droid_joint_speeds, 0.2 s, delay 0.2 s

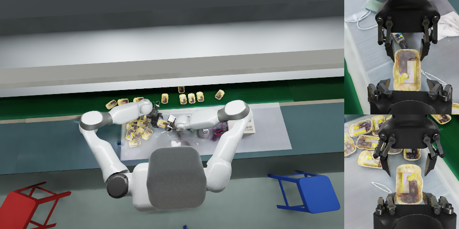R joints 37 58 -106 112 99 -21 16, 393 6 96, 19 39 -90, 90 -44 0, 58. L joints 151 59 -87 -89 -33 14 47, 412 50 94, -16 -32 -94, -89 45 0, 82. Camera 53 -32 1374, 32 -1 -95, -6 -100 -1

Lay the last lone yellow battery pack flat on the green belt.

[-0.12, -0.08, 0.06, -0.20, 0.27, 0.12, 0.24, 0.55, -0.06, -0.06, -0.01, 0.00, 0.00, -0.04, 0.09, 0.08]
